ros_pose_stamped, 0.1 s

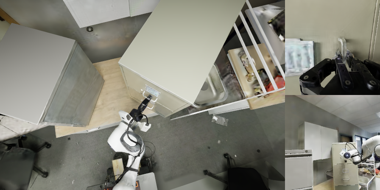R 744 -345 530, 66 -72 -20, -14 15 -98, 16. Camera 576 -259 1385, 22 -6 -97, -19 -98 1
pose: {position: {x: 0.7442, y: -0.3452, z: 0.5298}, orientation: {x: -0.282, y: 0.723, z: -0.588, w: 0.227}}
gripper: {position: 0.0158}

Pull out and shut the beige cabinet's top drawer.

pose: {position: {x: 0.7432, y: -0.3426, z: 0.5310}, orientation: {x: -0.290, y: 0.722, z: -0.587, w: 0.223}}
gripper: {position: 0.0000}
